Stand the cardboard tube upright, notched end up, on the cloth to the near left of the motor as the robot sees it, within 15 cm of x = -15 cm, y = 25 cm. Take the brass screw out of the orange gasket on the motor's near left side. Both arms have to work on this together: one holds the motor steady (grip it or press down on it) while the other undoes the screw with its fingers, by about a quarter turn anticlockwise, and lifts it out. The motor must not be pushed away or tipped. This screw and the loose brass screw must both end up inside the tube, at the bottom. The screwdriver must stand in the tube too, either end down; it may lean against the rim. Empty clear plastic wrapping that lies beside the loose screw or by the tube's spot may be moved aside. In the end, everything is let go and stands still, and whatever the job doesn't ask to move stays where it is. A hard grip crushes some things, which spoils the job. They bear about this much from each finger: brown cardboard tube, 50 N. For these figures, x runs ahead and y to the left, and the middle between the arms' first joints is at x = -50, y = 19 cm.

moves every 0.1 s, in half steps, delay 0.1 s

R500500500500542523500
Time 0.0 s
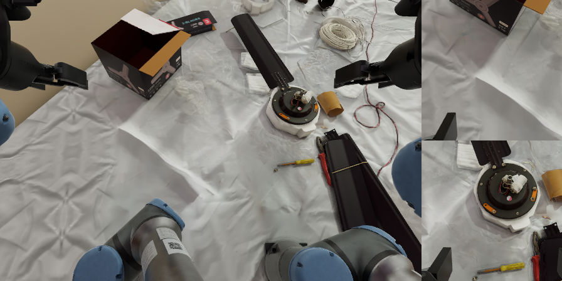C563 R580585327501587549600499499087 L422588328499588547600501502087

R500500500502582546500
R500500500502612563500
R500500500503612561500
R500500500501612561500
R500500500501612561500
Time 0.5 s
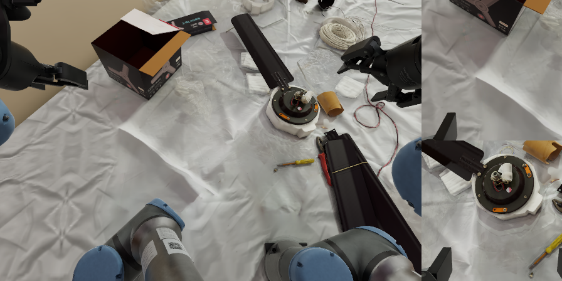C563 R580585327501587549571533438087 L422588328499588547600501502087

R500500500502570540500
R500500500502530516500
hold
hold
hold
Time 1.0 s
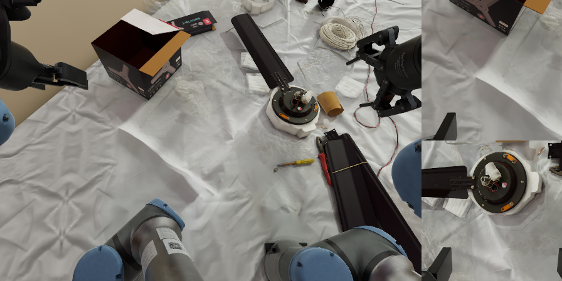C563 R580585327502587549533546417087 L422588328499588547600501502087

R500502506499502503500
R500508523498510507500
R501520549499522515500
R504534577500536523500
R514552597500546530500
R524570615498554535500
R540586624499562539500
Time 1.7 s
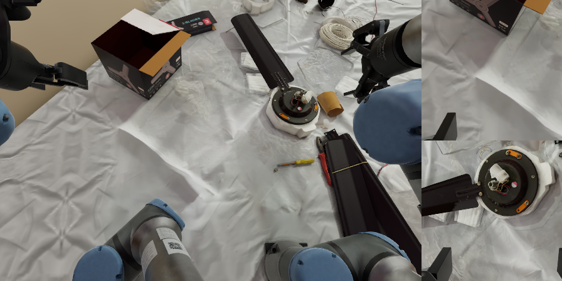C563 R581592342499587548505548413087 L422588328499588547600501502087

R557602628499568543500
R576616623500572547500
R593630615501572549500
R607642602501572549500
R615650584500570547500
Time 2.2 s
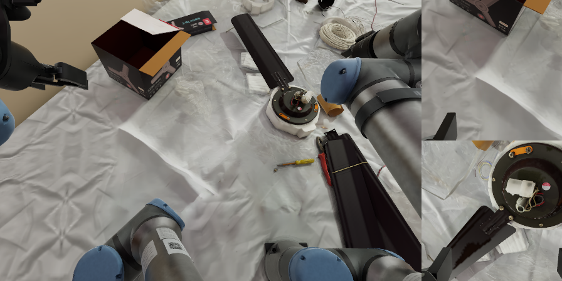C563 R597617370495586550444539427087 L422588328499588547600501502087

R619650564500568547500
R616646543501564544500
R609636525502558540500
R597624510502550535500
R581602501500542530500
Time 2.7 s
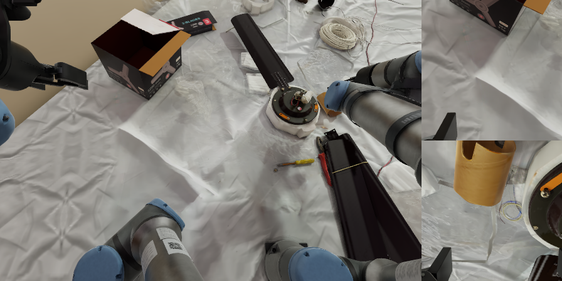C563 R623649382492583555407513467087 L422588328499588547600501502087

R561578497500532523500
R537548497500520513500
R516522498502508506500
R504508499
hold
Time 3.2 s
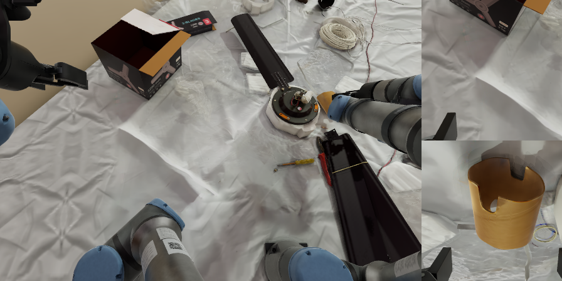C563 R633662382492582557401500485087 L422588328499588547600501502087

hold
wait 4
R498540505
R495614510
R493646509
R495596504
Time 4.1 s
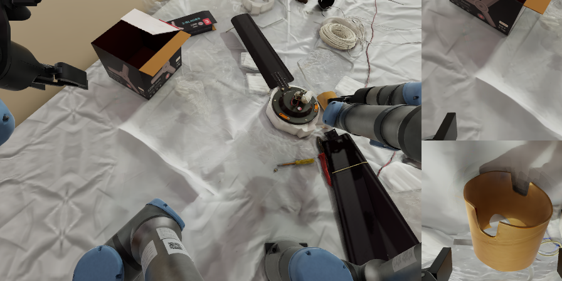C563 R633674383491582557401500485087 L422588328499588547600501502087

R498528501
hold
hold
hold
R500498500500500500460
R500498500500500500460
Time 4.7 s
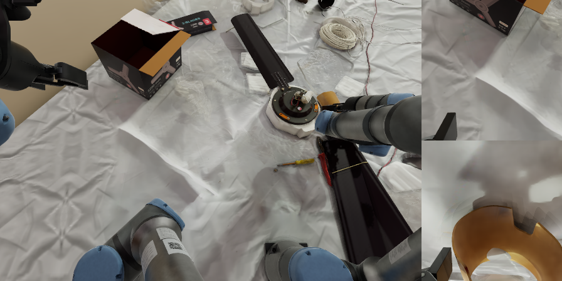C563 R633682383491582557401500485087 L422588328499588547600501502087

R500498500500500500460
R500498500500500500460
R500470500500500500460
R500444500500500500460
R498402501
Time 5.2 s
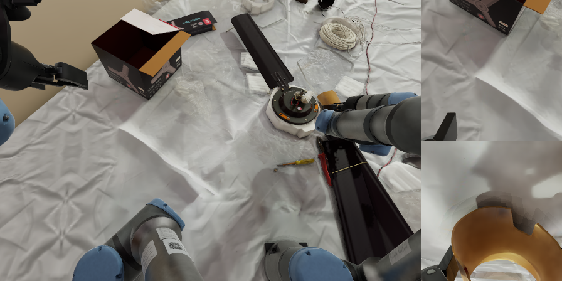C563 R633679383491582557401500485078 L422588328499588547600501502087

R497384499
R482374485493504505490
R468382471486510509490
R447394453478516514490
R437402444474520516490
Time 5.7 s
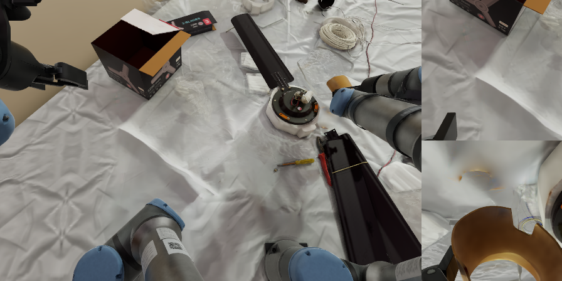C563 R629654379490585552401495489078 L422588328499588547600501502087

R429408438471522519490
R429410438471522519490
R430410440473520518490
R430410440473520518490
R431408440473522518490
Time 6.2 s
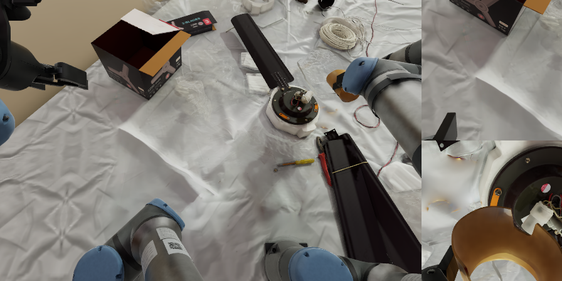C563 R613633365484593534402481508078 L422588328499588547600501502087

R429408438471522521490
R454442461473558525490
R479476484474594528490
R500502500472622529490
R500502500472622529490
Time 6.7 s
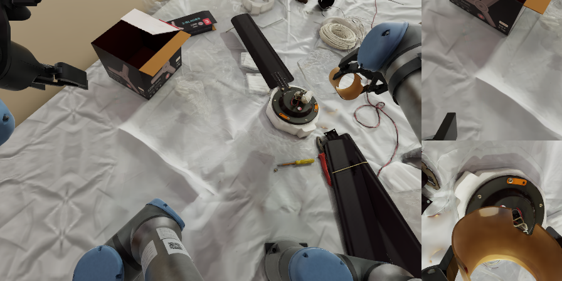C563 R602619356478595522422469555078 L422588328499588547600501502087

R500502500481576518490
R500500500492532507490
R501500502
hold
hold
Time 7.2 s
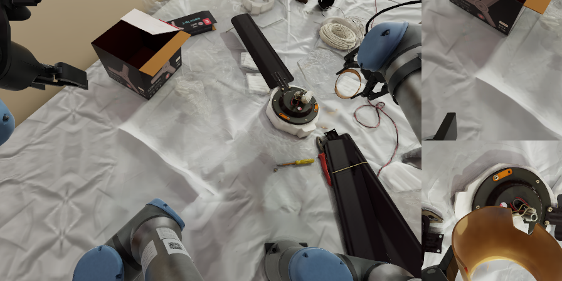C563 R602619356478595522456470585078 L422588328499588547600501502087

R489510506499500503490
R456532520500500511490
R408564535497502520490
R358596543493502532490
R317616536487502541490
R287628517483502547490
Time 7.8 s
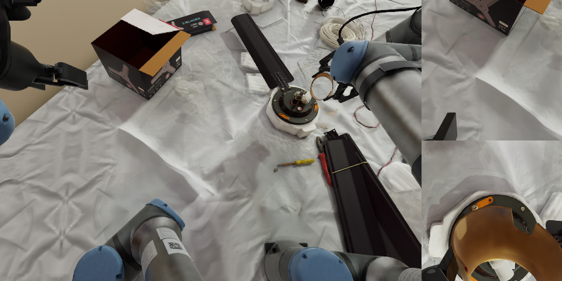C563 R584631362465591520461466586078 L422588328499588547600501502087

R269630490477502549490
R263626456469500549490
R270616423464496547490
R290600395459494545490
R318580378459494538490
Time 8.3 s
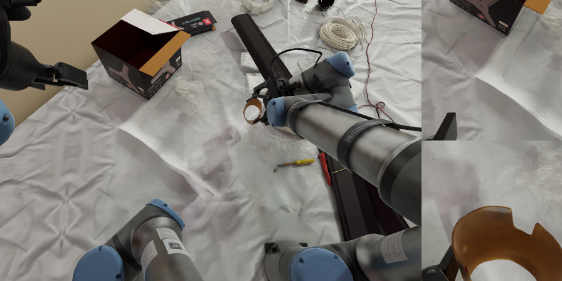C563 R533659355433574502473473592078 L422588328499588547600501502087

R350560373458494532490
R385542382464494524490
R420528403470494517490
R454514436481496511490
R481506471491498505490
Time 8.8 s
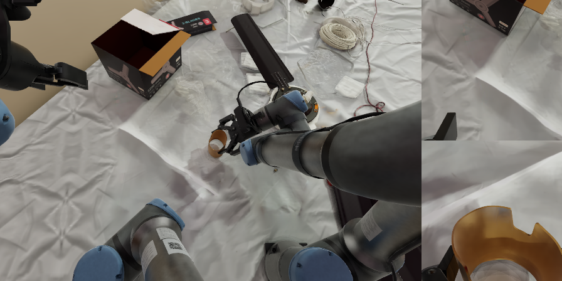C563 R504670330419556480472494596078 L422588328499588547600501502087

R495502493
hold
hold
hold
R500504500 L500500500500500500460
R500506500 L500500500500500500460
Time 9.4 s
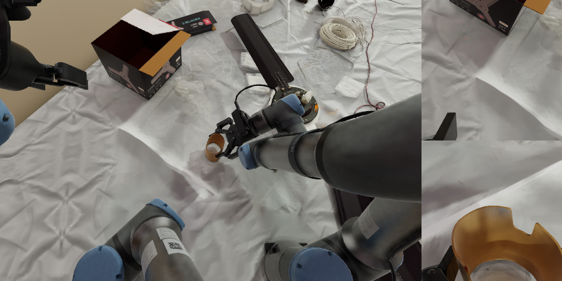C563 R502670328419554479472496596078 L422588328499588547600501502086

R500506500 L500500500500500500460
R500506500 L500500500500500500460
R499506498 L500500500500500500473
R501506497 L500500500500500500481
R501506497
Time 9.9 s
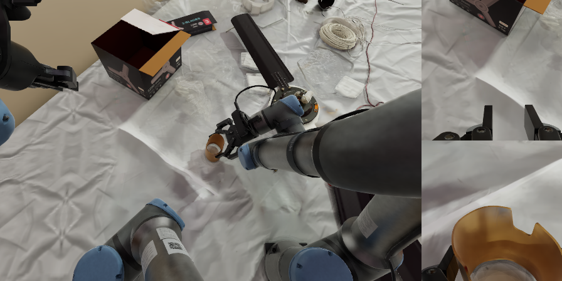C563 R502672328419554479472496596078 L422588328499588547600501502027

R502508499
R500508500
R500506500
R500506500
R499506498
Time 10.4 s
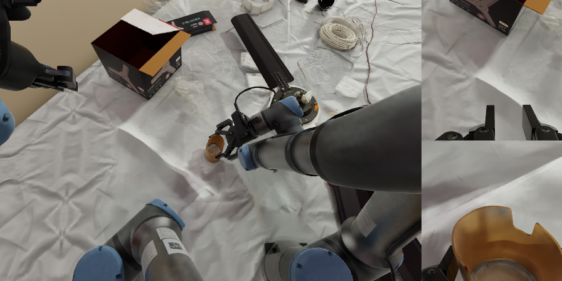C563 R502673328419554479472496596078 L422588328499588547600501502025

R500500500
hold
R500498500
hold
hold
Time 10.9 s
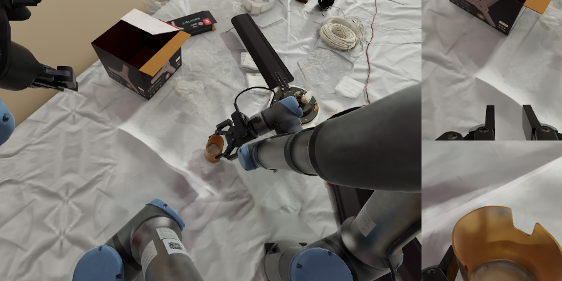C563 R502673328419554479472496596077 L422588328499588547600501502025

R500498500500500500514
R500498500500500500510
R500498500500500500510
R500498500501500502507
R509474501
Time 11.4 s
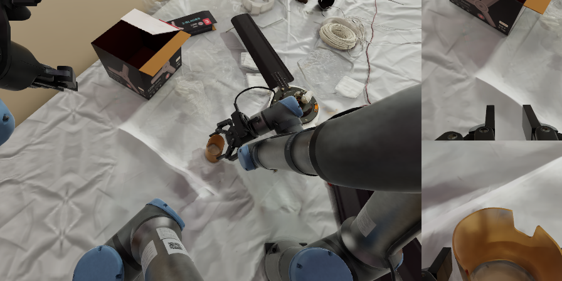C563 R502673328419554479472496596087 L422588328499588547600501502025

R517448505
R531412508
R536396511500502500500
R555390516500510500500
R567400521499520498500
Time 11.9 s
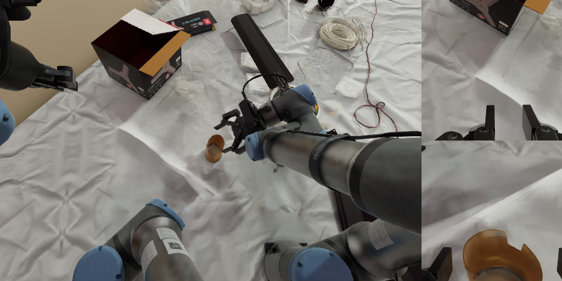C563 R507657329418554479473496596087 L422588328499588547600501502025

R580408527499528498460
R582412526497530499460
R586414526497532499460
R586414526497532499460
R587414528497532499460
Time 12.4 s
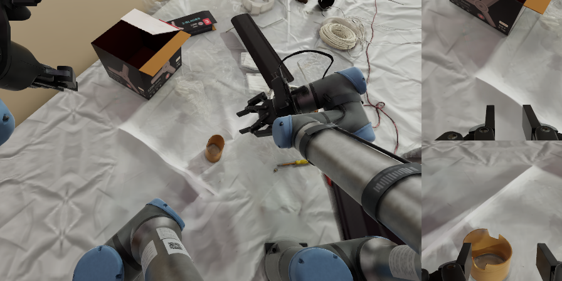C563 R525636335416554497494497600051 L422588328499588547600501502025

R585414529497532499460
R586414526497532499468
R586416526499532498483
R586416526499532498494
R586416526497532499500
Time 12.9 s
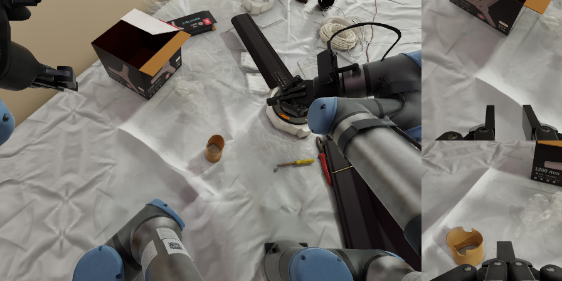C563 R545617341419555517519499598000 L422588328499588547600501502025

R555446516497520499500
R524476508500508500500
hold
hold
hold
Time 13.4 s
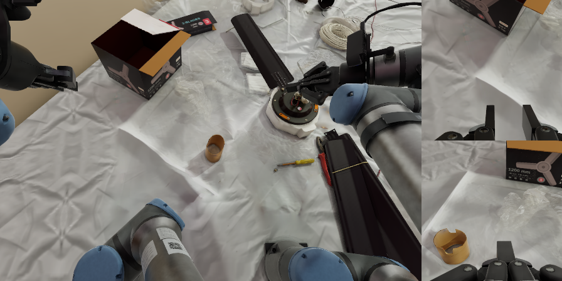C563 R554608344421556526530499595000 L422588328499588547600501502025

hold
R512514510
R546548534497506499500
R595594564497512499500
R643640578497518499500
R673674574499518498500
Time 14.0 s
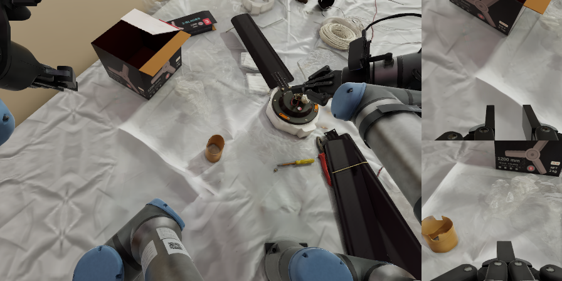C563 R565619351423557529535500594000 L422588328499588547600501502025

R685690553499520498500
R674684529499518498500
R643656508498516501500
R593604498500510500500
R541550496
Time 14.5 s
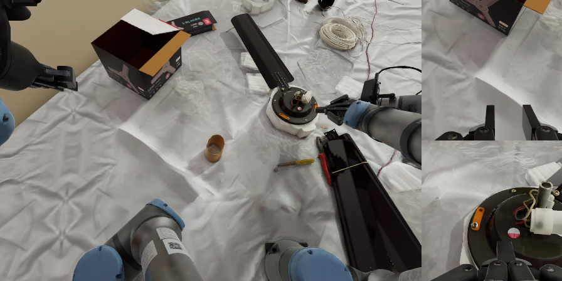C563 R601657360428557539547500588000 L422588328499588547600501502025

R510512498
hold
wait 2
R495520510
R485556524
R481570530
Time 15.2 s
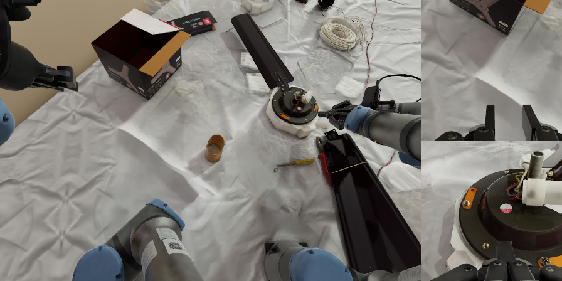C563 R604663360428557540548500587000 L422588328499588547600501502025

R487546517
R496514506
R499512496
R497512499
R499510496
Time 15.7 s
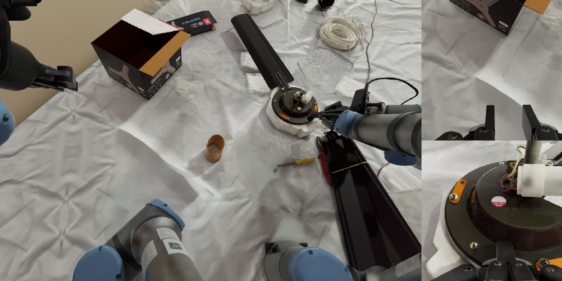C563 R602669364428557541549499587000 L422588328499588547600501502025

R499510496
R499510496
R499510496
R499510496
R499510496 L501500504
R499510496 L508500516497502497500
R499510496 L519500536494506496500
R499510496 L532500559491510493500
R499510496 L547504579488512491500
R499510496 L567512597486514490500
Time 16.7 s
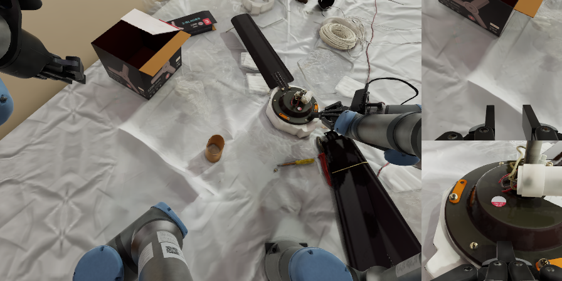C563 R602669364428557541549499587000 L426588335503590544600497498025

R499510496 L589522612482518492500
R499510496 L617536624480520492500
R499510496 L647552632477520495500
R499510496 L683572630478520497500
R499510496 L715588620477520502500
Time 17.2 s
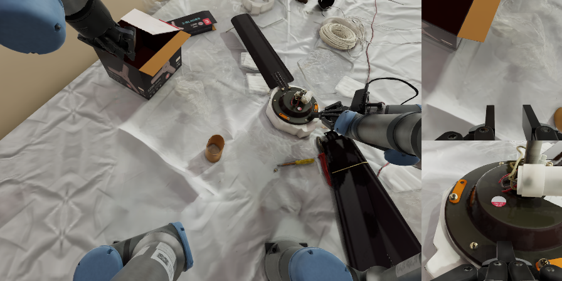C563 R602669364428557541549499587000 L451596362514595528598490485025

R499510496 L745606603478522504500
R499510496 L770624577479522507500
R499510496 L678584540487514505500
R499510496 L685592518488512507500
R499510496 L713608500488514509500
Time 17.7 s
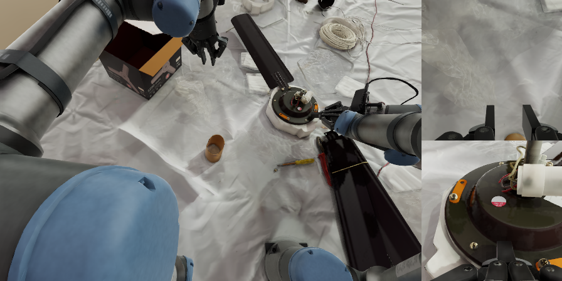C563 R602669364428557541549499587000 L501618380514598511595490472025

R499510496 L690598497490514508500
R499510496 L678598476493512509500
R499510496 L689608458493512511500
R499510496 L748644428492518513500
R499510496 L708632421494516513500
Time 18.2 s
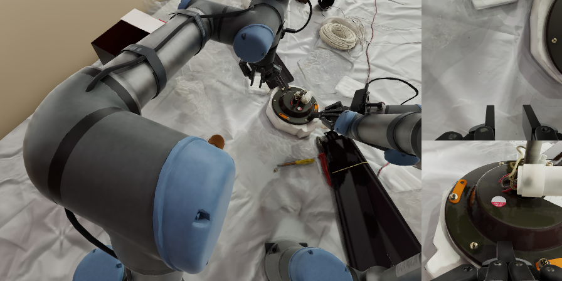C563 R602669364428557541549499587000 L547643375507600503593495462025

R499510496 L667612421495512510500
R499510496 L621586435499508509500
R499510496 L574552456499504504500
R499510496 L532522482
R499510496 L509506497
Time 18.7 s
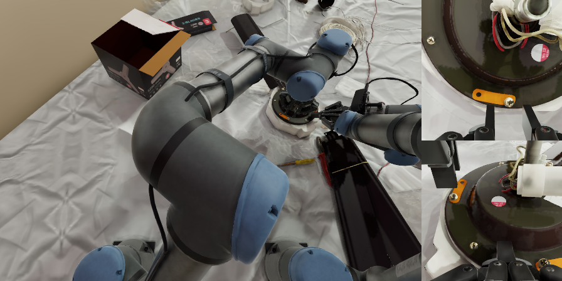C563 R602669364428557541549499587000 L578663360500600500590500455025

R499510496
R499510496
R499510496
R499510496
R499510496
R499510496
R499510496
R499510496 L500510500
R499510496 L499528504500496500500
R499510496 L500536506
R499510496 L499526504
R499510496 L498508501
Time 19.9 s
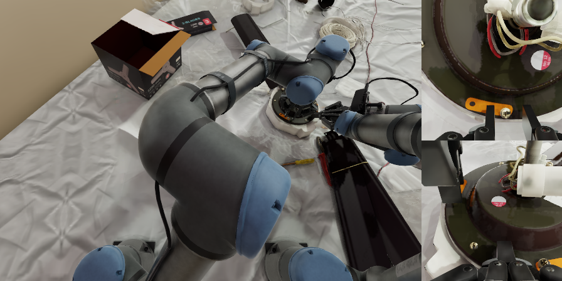C563 R602669364428557541549499587000 L579668361500600500590500457025

R499510496
R499510496
R499510496
R499510496
R499510496
R499510496
R499510496
R499510496 L498502501
R499510496
R499510496 L500506500
R499510496
R499510496 L500506500
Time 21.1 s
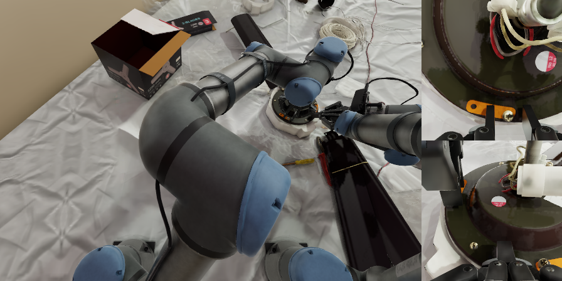C563 R602669364428557541549499587000 L579669361500600500590500457025

R499510496 L499508498
R499510496 L499510498
R499510496 L500508500
R499510496 L500508500
R499510496 L500510500
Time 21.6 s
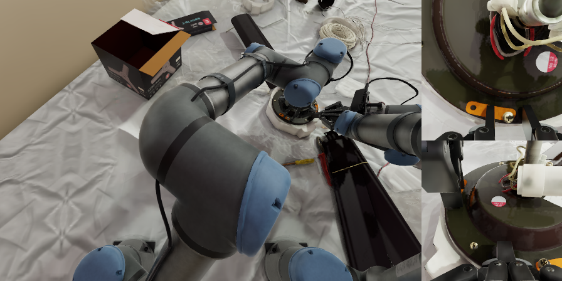C563 R602669364428557541549499587000 L579670361500600500590500457025

R499510496 L500510500
R499510496 L500510500
R499510496 L499510498
R499510496 L500500500
R499510496
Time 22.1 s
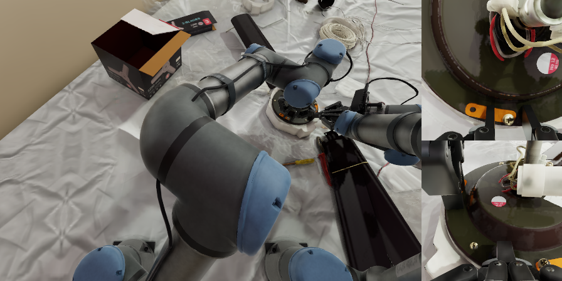C563 R602669364428557541549499587000 L579670361500600500590500457025

R499510496 L500498500
R499510496
R499510496
R499510496
R499510496 L500500500500500500474
R499510496 L500500500500500500474
